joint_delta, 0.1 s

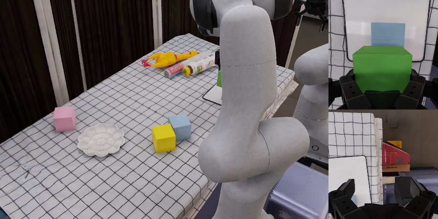R joints -20 -47 -34 -150 -25 107 7, 170 -546 307, 0 0 -100, -100 -2 0, 85. L joints -30 24 -29 -112 15 132 -27, 343 -260 148, 0 -1 -100, -99 -11 0, 65. Camera -173 759 840, 51 -60 -62, -76 -65 0

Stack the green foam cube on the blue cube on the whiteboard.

L483525505532510489487460
